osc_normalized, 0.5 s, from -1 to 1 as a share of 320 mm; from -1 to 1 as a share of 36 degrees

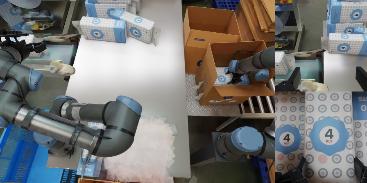R 522 -618 197, -3 38 -93, 100 7 0, 74. L 375 526 748, 85 -1 -52, -2 -100 -1, 88. Camera -201 27 1415, 44 2 -90, 3 -100 -1

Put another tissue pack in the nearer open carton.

[0.002, 0.000, -0.051, 0.000, 0.000, 0.000, 0.23, 0.000, 0.000, 0.000, 0.000, 0.000, 0.000, -1.00]
